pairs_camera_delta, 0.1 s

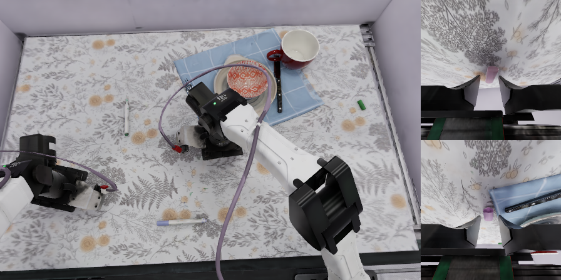R 60 13 757, 0 31 95, -15 -94 31, 44. L -411 123 724, -17 27 95, -22 93 -31, 47. Camera 746, 0 -32 -95

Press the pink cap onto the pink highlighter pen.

R: position x=+2 y=+5 z=+5 rotation rx=-0.5 ry=+0.5 rz=+0.3 grip=+1 | L: position x=-3 y=+3 z=+5 rotation rx=-0.8 ry=+0.0 rz=-1.0 grip=+1
